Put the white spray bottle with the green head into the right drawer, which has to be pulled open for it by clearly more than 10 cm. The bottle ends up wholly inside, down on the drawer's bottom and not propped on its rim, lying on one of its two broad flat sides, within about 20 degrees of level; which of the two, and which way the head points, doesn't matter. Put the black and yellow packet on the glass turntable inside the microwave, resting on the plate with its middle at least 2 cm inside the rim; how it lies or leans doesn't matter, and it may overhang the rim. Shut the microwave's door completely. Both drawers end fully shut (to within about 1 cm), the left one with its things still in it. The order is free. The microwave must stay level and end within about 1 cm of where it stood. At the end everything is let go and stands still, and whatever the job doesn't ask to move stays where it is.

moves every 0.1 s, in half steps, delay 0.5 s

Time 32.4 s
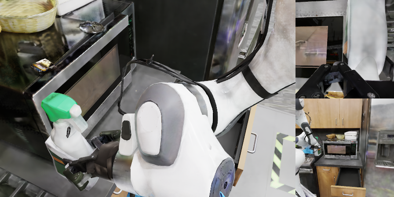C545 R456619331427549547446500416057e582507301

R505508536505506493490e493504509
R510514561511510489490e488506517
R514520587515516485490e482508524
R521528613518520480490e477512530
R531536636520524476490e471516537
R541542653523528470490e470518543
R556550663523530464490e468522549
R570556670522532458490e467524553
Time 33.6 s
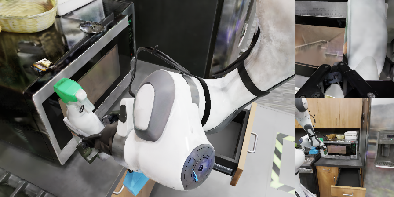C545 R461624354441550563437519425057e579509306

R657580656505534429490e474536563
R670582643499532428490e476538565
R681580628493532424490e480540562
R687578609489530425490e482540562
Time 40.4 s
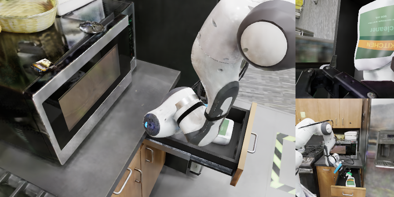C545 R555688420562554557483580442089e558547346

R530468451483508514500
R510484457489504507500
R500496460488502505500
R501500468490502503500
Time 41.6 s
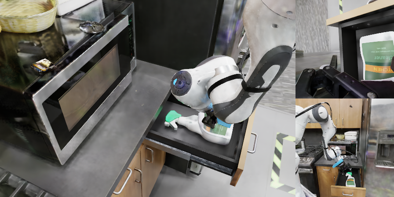C545 R568672411556573540462565434089e577524340

R498504502
R498504502
R498504502
R498504502
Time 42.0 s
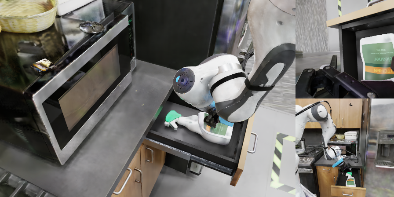C545 R569671410555574539461564434089e578523339

R498504502
R498504502
R525506490502498504460
R552506477505496508460
R571506469507494509460
R589500461507492511460
R592492457507492513460
R592486453507492515460
R590484453509492515460
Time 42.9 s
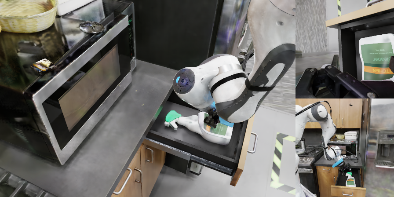C545 R569672410554574539461564433080e578523339

R588484452509492515463
R586488452509492515472
R586490454507492515482
R582502456508492517491
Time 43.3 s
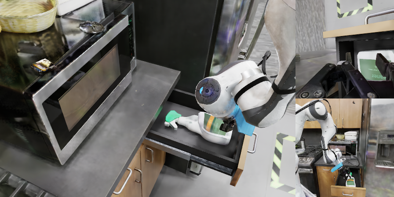C545 R581675405549576543461563433042e582520338

R580512458508492517500
R567532466507490515500
R556552473507490515500
R537572484507488513500
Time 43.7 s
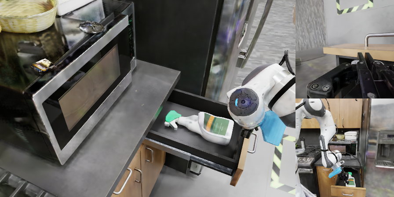C545 R594675398542577547461563433004e589517336

R524590496507488509500
R510602503507488507500
R499610512507488507500
R488610519507488507500
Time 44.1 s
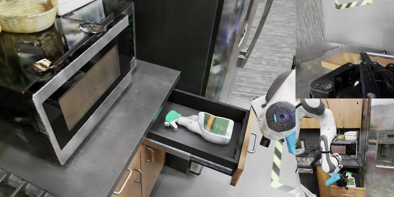C545 R606678391534579552460562432000e594517337

R484608522507488509500
R476586526505492508500
R471562529505494506500
R465536533505496506500
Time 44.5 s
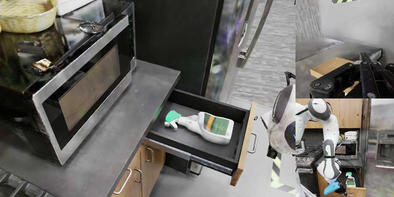C545 R611689388527579554461561431000e594523346

R461518536507498505500
R463506536506498503500
R463504532506500501500
R457502532506500503500
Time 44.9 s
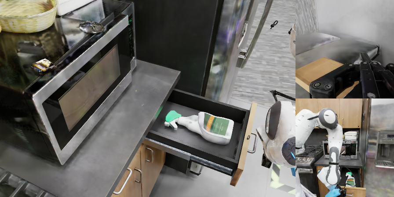C545 R608702388523580556463560429000e591534357

R441502538507498505500e490508503
R414502550507496509500
R387502563509494513500
R370502571509494515500
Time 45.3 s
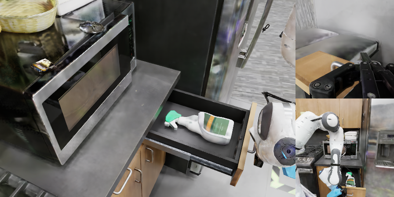C545 R603705392521580557463560429000e590538359

R358502576512492517500
R353502578512492519500
R353502580512490519500
R353502580512492519500
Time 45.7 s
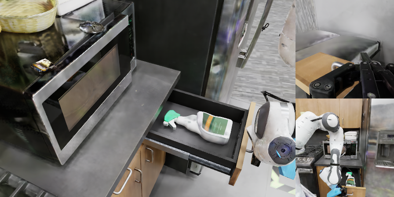C545 R601705393522579557461561431000e589538359

R353502580512492519500
R353502578512494519500
R353500578512494521500
R351500578512494521500
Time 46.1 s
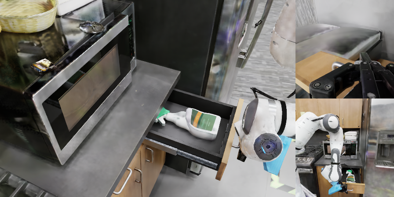C545 R589705398518579559457560433000e588539359

R353498578512494521500
R353498576512496521500
R353498576514496521500
R353496576514496521500
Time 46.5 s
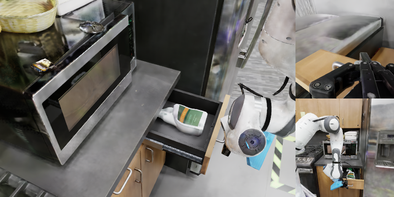C545 R576705405513578561454560434000e585541360

R353496576514496521500
R353494576514496521500
R355494576512496521500
R353494576512496521500
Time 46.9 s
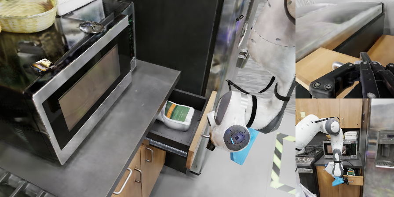C545 R562706411507577564451558435000e582544360

R353494576512496523500
R354494574514496521500
R354492574514496521500
R354490574512498519500
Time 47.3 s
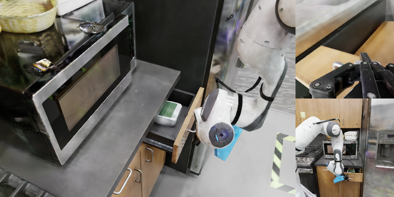C545 R549706417503575566447557437000e579548361

R379490562512498517500
R391490559509496513500
R399488554509496511500
R404488551509496511500
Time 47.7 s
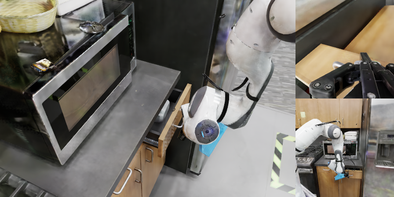C545 R537706423498573568444556439000e577551362

R404486551509496511500
R420486544509496507500
R433486538507496505500
R447486531506494503500
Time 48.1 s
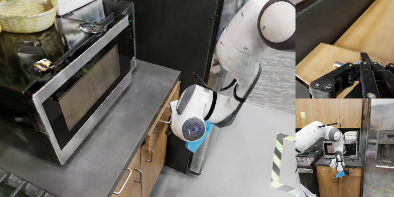C545 R524706429493571570440554441000e574557363

R456486528506494503500
R460486526506496503500
R462486524506496503500
R487474511506496503500
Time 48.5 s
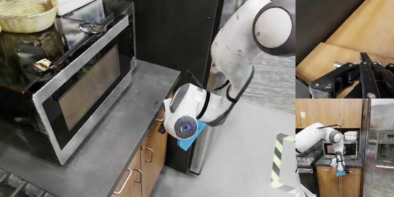C545 R517706432491570571438552442000e572560364

R512462499506496503500
R533450487506496503500
R556438475506496503500
R573416463502498502500
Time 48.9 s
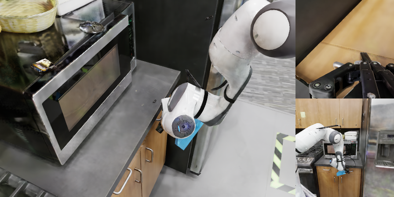C545 R515706433491570571438552441000e572561364

R586402454498500500500
R580376452488500499500
R568356451480500500500
R554342457472500499500
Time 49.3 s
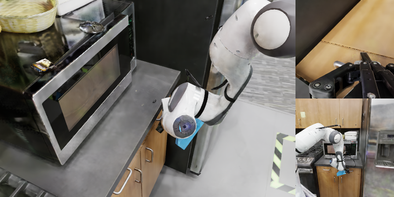C545 R515705433489569572439552441000e573559363

R545336464469500495500
R539338466469500495500
R535350465469500495500
R537398464477500494500
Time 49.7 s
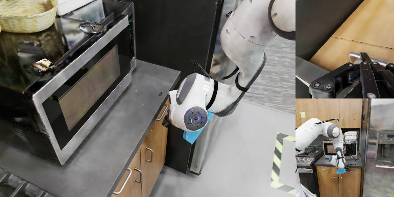C545 R520693431487570570439550439000e577547360

R537418462479500492500
R536444460483502492500
R534440461479502492500
R539446462481502494500
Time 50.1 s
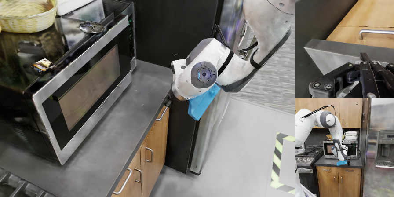C545 R520668431485580559439540431000e583531351

R537430462479500494500
R545442462481500494500
R549428463477502490500
R551452461481502488500
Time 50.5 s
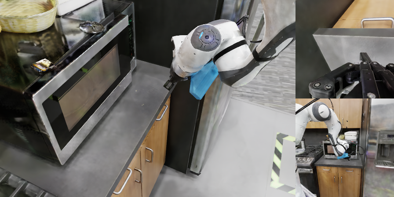C545 R519652431485584552440534428000e586522343

R546432459475500486500
R542414458471500487500
R536392460465500487500
R533376465465500487500
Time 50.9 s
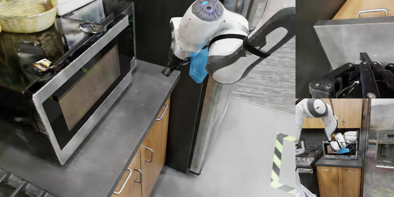C545 R516640431482588545440527424000e591517337

R527370467465498487500
R523372470463498489500
R521384472463498491500
R520396476463500491500
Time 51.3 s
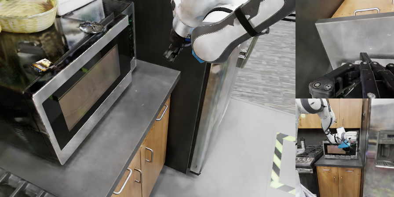C545 R517626430483592535441519422000e595512330

R522442480471500493500
R521484484479502494500
R521518484484502496500
R520534482485502495500
